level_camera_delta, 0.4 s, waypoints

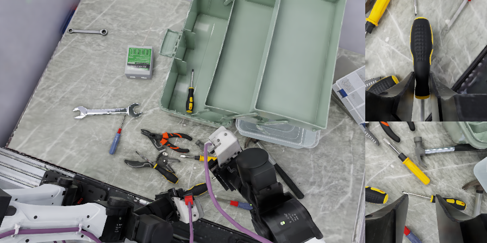R 117 633 26, -35 79 51, 77 -8 63, 36. L 10 718 -68, 74 60 31, 35 5 -94, 20. Camera 763, 1 98 21, 100 -1 0

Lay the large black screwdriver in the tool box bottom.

R530528457494475500501 L504439533494481490480
